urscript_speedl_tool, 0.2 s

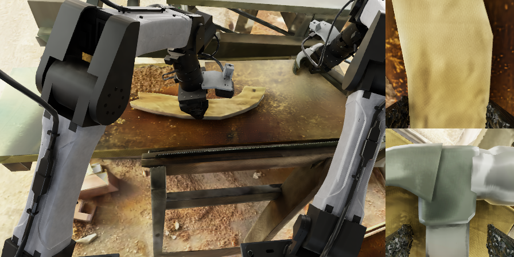R 401 549 626, -9 94 34, 81 -13 57, 64. L 33 549 453, 24 97 -2, -2 -1 -100, 61. Camera 569, 3 82 57, 100 -3 0

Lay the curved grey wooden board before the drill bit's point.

speedl(in_tool([0.000, 0.000, 0.000, 0.00, 0.00, 0.00]), a=5) # right
rq_move(83) # right
speedl(in_tool([0.000, 0.000, 0.000, 0.00, 0.00, 0.00]), a=5) # left
rq_move(199) # left
